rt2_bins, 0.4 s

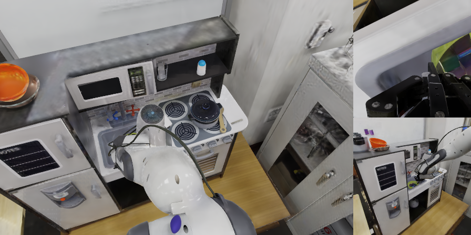R 775 -83 -23, 32 7 -95, 40 89 20, 3. Camera 224 -4 867, 57 -23 -79, -38 -92 -1

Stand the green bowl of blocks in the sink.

0 128 128 128 128 128 128 198
